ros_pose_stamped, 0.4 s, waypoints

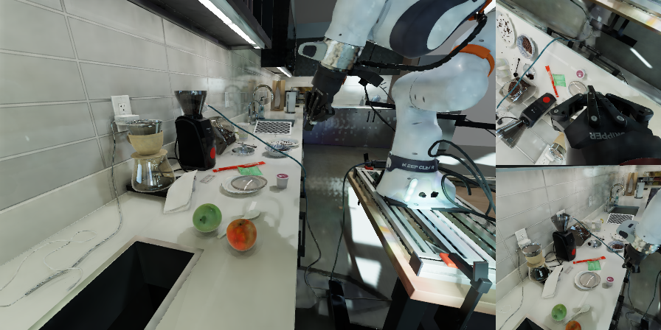R 325 102 239, 24 -31 -92, -41 83 -39, 0. Camera 358 720 340, 22 -91 -35, -97 -23 0
pose: {position: {x: 0.3247, y: 0.1021, z: 0.2394}, orientation: {x: -0.230, y: 0.952, z: -0.182, w: 0.083}}
gripper: {position: 0.0002}

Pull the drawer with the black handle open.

pose: {position: {x: 0.3148, y: 0.1263, z: 0.1816}, orientation: {x: -0.456, y: 0.844, z: -0.279, w: 0.049}}
gripper: {position: 0.0000}
